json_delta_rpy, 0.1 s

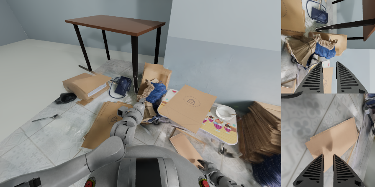R 319 -393 62, 59 -2 -81, 81 -3 59, 29. L 571 5 427, 87 -28 -40, 38 -12 92, 43. Base. Camera 45 26 975, 75 0 -66, 0 -100 0

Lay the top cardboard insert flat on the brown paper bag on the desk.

{"right": {"position": {"x": -1.4, "y": 1.6, "z": -0.2}, "rotation": {"roll": 0.6, "pitch": -0.5, "yaw": 1.1}, "grip": 0.25}, "left": {"grip": 0.37}}
